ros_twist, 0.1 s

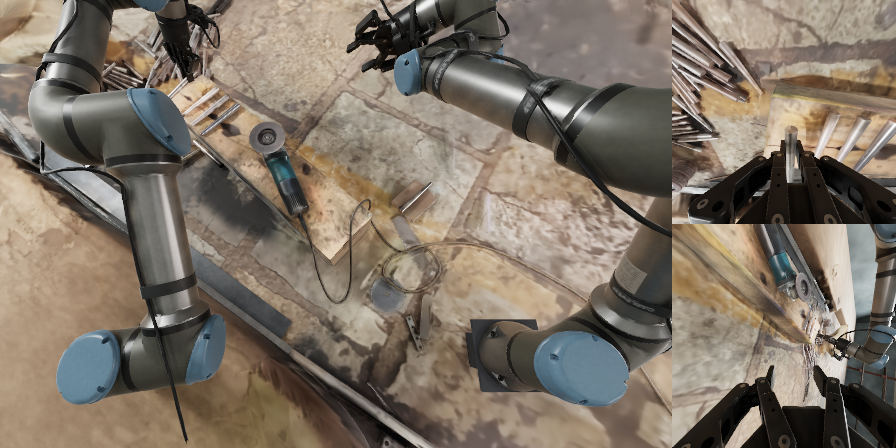R 703 -57 342, 12 76 -64, 10 64 77, 60. L 818 475 182, -25 17 -95, -56 -83 0, 17. Camera 76 -5 873, 33 0 -94, 0 -100 0

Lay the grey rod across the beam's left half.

right_twist: {linear: {x: 0.000, y: 0.000, z: 0.000}, angular: {x: 0.00, y: 0.00, z: 0.00}}
right_gripper: {position: 0.060}
left_twist: {linear: {x: 0.006, y: -0.045, z: -0.003}, angular: {x: 0.02, y: 0.00, z: -0.25}}
left_gripper: {position: 0.000}
